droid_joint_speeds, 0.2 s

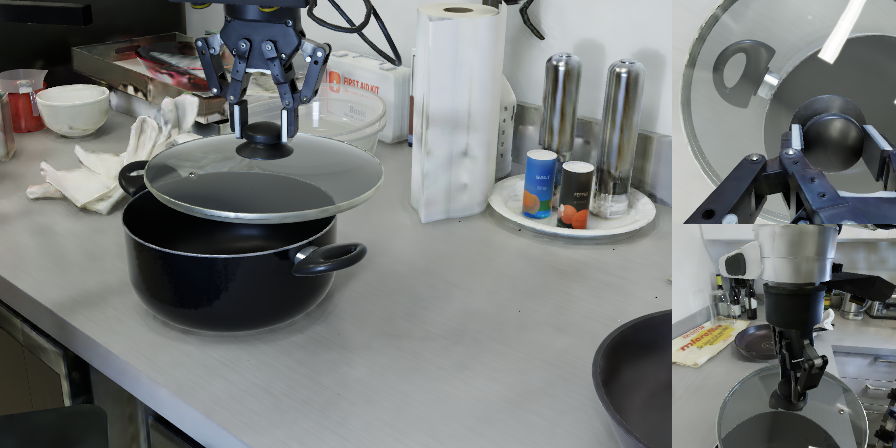R joints 17 -1 26 -130 0 129 -16, 372 357 223, -2 0 -100, -86 50 2, 45. Camera 220 -500 504, 24 88 -41, 97 -26 0

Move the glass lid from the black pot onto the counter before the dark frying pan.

[-0.11, -0.11, -0.13, -0.12, 0.05, 0.03, -0.28, 0.94]
